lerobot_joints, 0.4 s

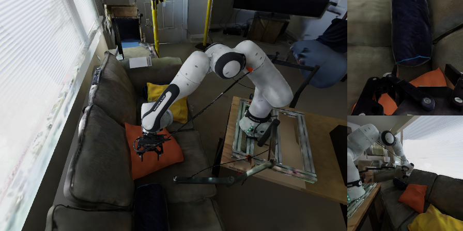R joints 20 48 15 -100 46 145 51, 511 433 475, -20 54 -82, 88 47 9, 88. Camera 225 790 1360, 24 -62 -75, -93 -36 0
{"j1.pos": 19.8, "j2.pos": 47.7, "j3.pos": 14.6, "j4.pos": -100.2, "j5.pos": 46.4, "j6.pos": 145.1, "j7.pos": 50.7, "grip.pos": 100}

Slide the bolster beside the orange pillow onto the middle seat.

{"j1.pos": 20.1, "j2.pos": 48.1, "j3.pos": 14.7, "j4.pos": -99.6, "j5.pos": 47.6, "j6.pos": 145.8, "j7.pos": 51.1, "grip.pos": 100}
